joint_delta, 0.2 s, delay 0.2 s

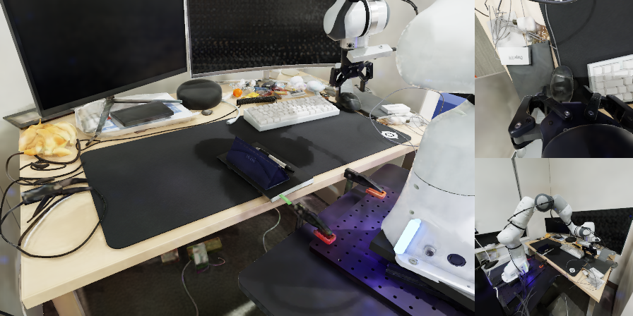R joints -48 36 1 -102 -13 140 -7, 436 -501 59, -8 -10 -99, 52 85 -13, 88. Camera -66 536 443, 62 -59 -52, -69 -73 1

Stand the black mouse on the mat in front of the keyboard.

R510548488523492532519501
